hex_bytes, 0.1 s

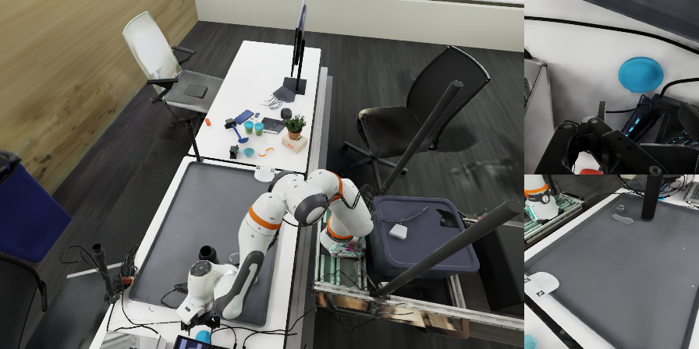R -227 1182 111, -10 89 -44, 99 15 8, 80. Camera 1258, 1 80 60, 100 -1 0

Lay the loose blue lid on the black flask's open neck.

807806802800800800183
